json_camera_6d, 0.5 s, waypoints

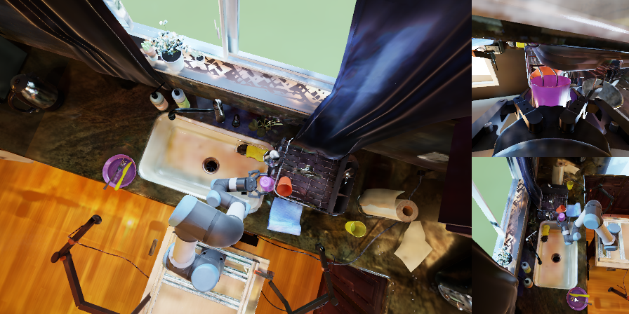R 158 136 1175, 94 -8 -33, 1 -96 28, 85. Camera 1271, 0 -16 -99
{"arm": {"position": [0.158, 0.136, 1.175], "rotation": [0.336, 0.271, 0.902, 0.014, -0.959, 0.283], "gripper": 0.085}}

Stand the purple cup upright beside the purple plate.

{"arm": {"position": [0.158, 0.136, 1.175], "rotation": [0.334, 0.280, 0.900, 0.015, -0.956, 0.292], "gripper": 0.028}}
